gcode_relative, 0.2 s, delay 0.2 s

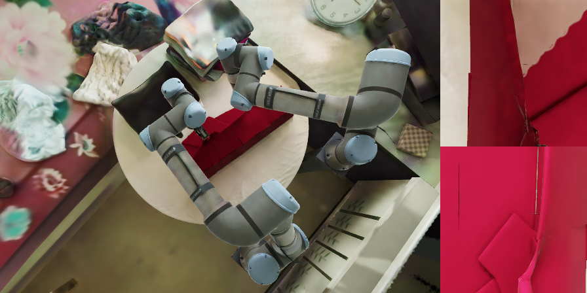R 470 -160 183, -53 9 -84, -83 14 54, 9. L 513 74 183, -53 10 -84, 83 -14 -54, 10. Camera 347 183 1360, 8 -11 -99, -75 -66 1

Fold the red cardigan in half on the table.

T1 G91 G1 X2.4 Y-1.1 Z-4.1 A0.0 B0.2 C0.0 S48.9
T2 G91 G1 X2.5 Y-0.5 Z-4.1 A0.1 B0.1 C0.0 S50.4
